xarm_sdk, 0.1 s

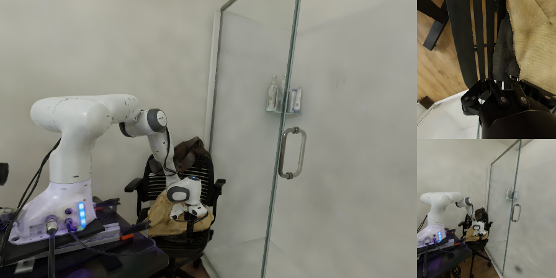R 559 29 -169, 0 1 -100, 73 68 1, 36. Camera -196 -744 518, 73 67 -12, 68 -73 7
arm.set_servo_cartesian([558.9, 28.8, -169.2, 179.7, -0.3, 132.8])
arm.set_gripper_position(345)

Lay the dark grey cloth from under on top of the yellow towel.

arm.set_servo_cartesian([556.5, 29.4, -171.5, 180.1, -0.3, 132.8])
arm.set_gripper_position(0)
